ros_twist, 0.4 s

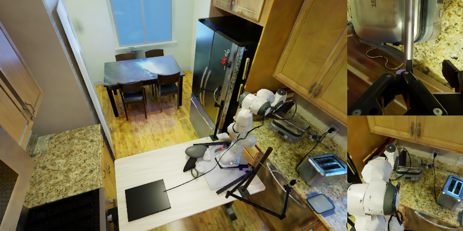R 527 173 275, 42 16 -89, -85 -29 -45, 43. Camera -834 -745 1411, 23 70 -67, 95 -31 0

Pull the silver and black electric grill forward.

twist: {linear: {x: 0.094, y: 0.030, z: -0.116}, angular: {x: -0.02, y: 0.00, z: -0.01}}
gripper: {position: 0.044}
